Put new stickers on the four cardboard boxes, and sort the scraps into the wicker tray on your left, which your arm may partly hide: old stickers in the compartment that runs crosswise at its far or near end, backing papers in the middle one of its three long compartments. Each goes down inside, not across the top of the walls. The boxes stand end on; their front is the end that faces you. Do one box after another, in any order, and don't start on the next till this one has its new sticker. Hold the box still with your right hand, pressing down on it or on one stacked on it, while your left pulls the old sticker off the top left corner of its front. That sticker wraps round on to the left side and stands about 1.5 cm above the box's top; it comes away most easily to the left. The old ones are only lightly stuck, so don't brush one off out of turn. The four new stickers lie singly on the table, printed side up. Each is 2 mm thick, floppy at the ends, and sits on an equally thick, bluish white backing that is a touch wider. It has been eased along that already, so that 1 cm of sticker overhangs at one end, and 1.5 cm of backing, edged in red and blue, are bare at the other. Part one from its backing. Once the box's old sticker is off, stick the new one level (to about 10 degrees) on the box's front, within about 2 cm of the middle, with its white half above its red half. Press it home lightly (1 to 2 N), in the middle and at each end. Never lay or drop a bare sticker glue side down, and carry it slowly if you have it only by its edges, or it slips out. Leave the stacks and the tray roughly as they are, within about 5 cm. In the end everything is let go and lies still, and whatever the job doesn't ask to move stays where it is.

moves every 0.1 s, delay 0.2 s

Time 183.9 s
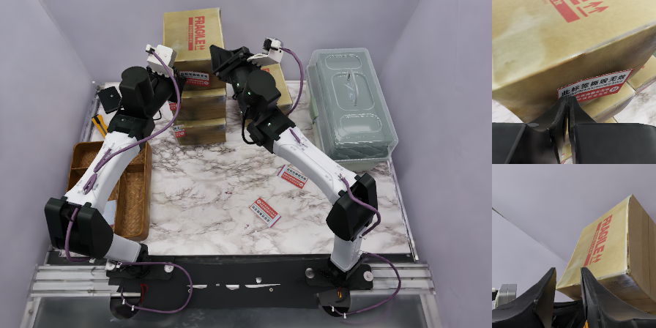C562 R484630406467475591563565541026 L456663409539514591592499461000

R481509519511489469500
R482509519512489470500
R482512521512489470500
R482516522512490470500
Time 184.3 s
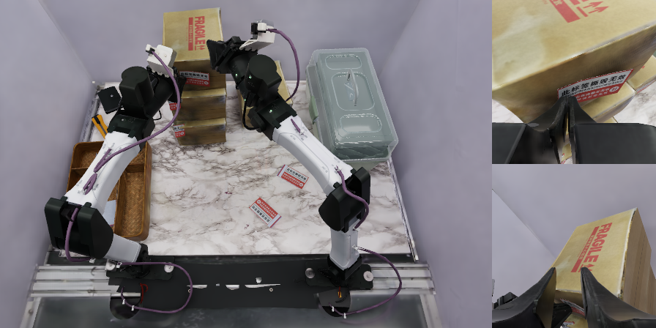C562 R482630412455476586575543551026 L456663409539514591592499461000

R482520523511490470500
R482524524511490470500
R484526523509490473500
R486529521508491475500
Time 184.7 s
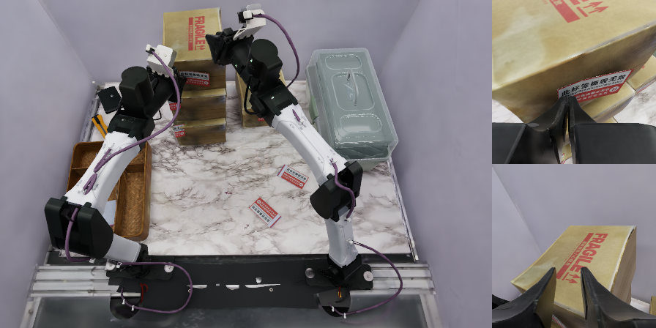C562 R479631418443479580578517560026 L456663409539514591592499461000

R488533514502492479500
R489534508498494483500
R490533502495495487500
R491530500494496491500
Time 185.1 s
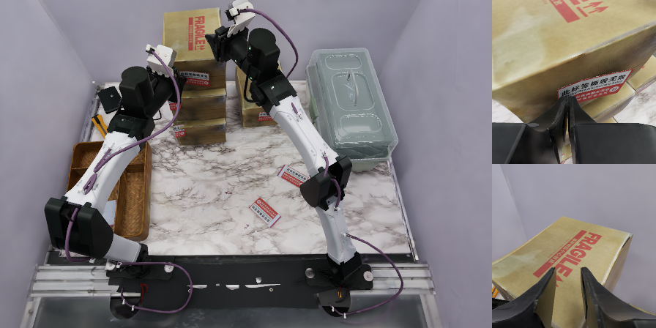C562 R477637423436488576576499565026 L456663409539514591592499461000

R492523500495497494500
R492521500495497495500
R493520501496497495500
R492519500496497496500
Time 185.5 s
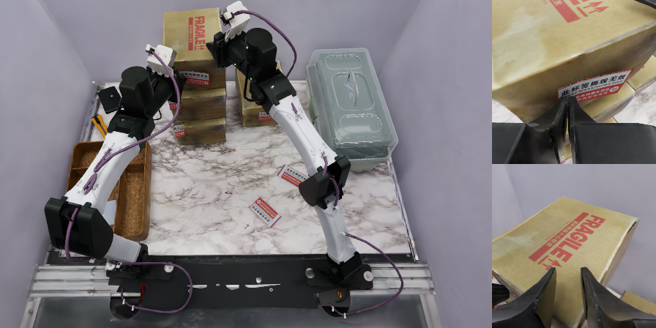C562 R477642423434497575575497566026 L456663409539514591592499461000

R492516501497497497500
R492516501497497497500
R492517501496498497500
R492516501497498497500
